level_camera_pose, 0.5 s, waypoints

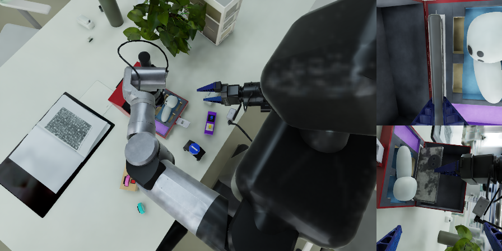R 55 742 335, -94 33 4, -33 -94 0, 93. L -165 822 343, -8 98 17, 85 16 -51, 11. Camera 918, 0 96 27, 100 0 0
R514685334406533504467406500093 L459706336492598517585516449011

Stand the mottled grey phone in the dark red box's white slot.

R514686334406533504467406499094 L458708335492598517585516449000
